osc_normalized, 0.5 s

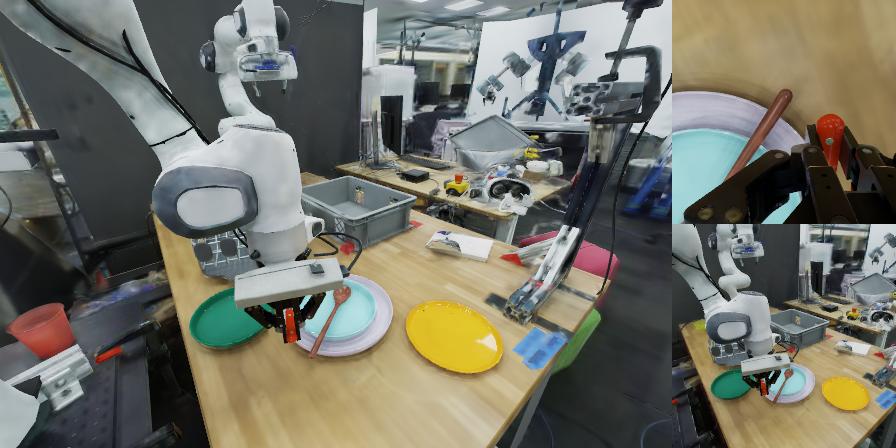R 416 -101 73, -2 -3 -100, -93 36 1, 18. Camera 293 -439 447, 51 75 -43, 81 -58 -5

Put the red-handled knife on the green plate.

[-0.266, 0.290, -0.170, -0.013, 0.011, 0.234, 1.00]
